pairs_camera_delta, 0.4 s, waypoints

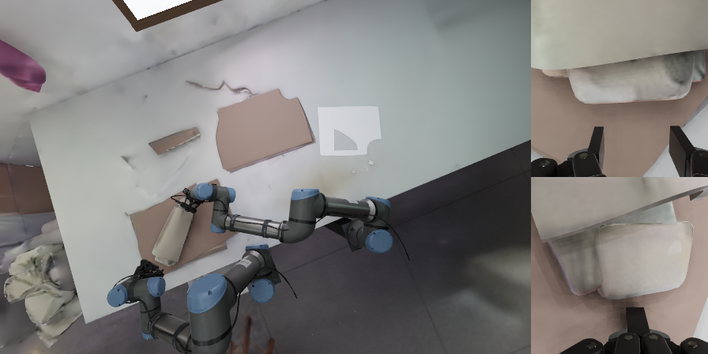R -425 116 1202, -49 18 85, -77 -55 -33, 0. L -580 495 1124, 0 9 100, 89 45 -4, 48. Camera 1238, 0 -8 -100

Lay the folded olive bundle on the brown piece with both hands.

R: position x=+0 y=+0 z=+2 rotation rx=+0.0 ry=-0.1 rz=+0.0 grip=-1 | L: position x=+1 y=+0 z=+7 rotation rx=+0.1 ry=+0.2 rz=+0.2 grip=-1
